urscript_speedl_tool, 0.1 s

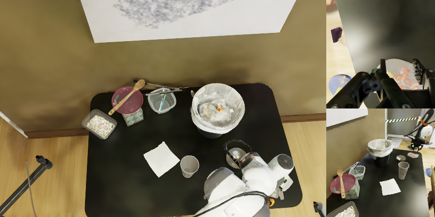R 510 1470 324, 2 100 -4, 9 4 99, 44. Camera 1602, 0 89 46, 100 0 0

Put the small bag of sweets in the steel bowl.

speedl(in_tool([-0.120, -0.014, 0.047, -0.02, 0.02, 0.36]), a=5)
rq_move(128)
